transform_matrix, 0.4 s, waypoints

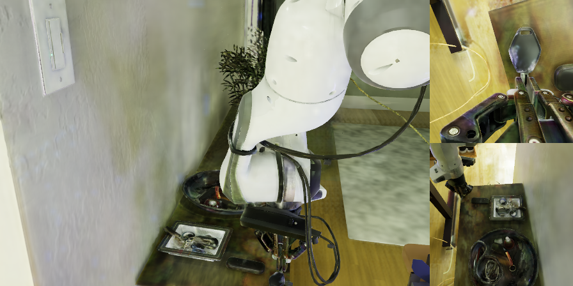R 390 -264 36, -4 -1 -100, 96 -28 -3, 8. Camera 405 508 622, 17 -92 -36, -98 -18 0
matrix: 0.284 0.958 -0.039 0.390 0.959 -0.285 -0.010 -0.264 -0.021 -0.035 -0.999 0.036; gripper: 0.008

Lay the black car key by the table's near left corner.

matrix: 0.286 0.958 -0.001 0.400 0.958 -0.286 0.002 -0.265 0.001 -0.002 -1.000 0.024; gripper: 0.000
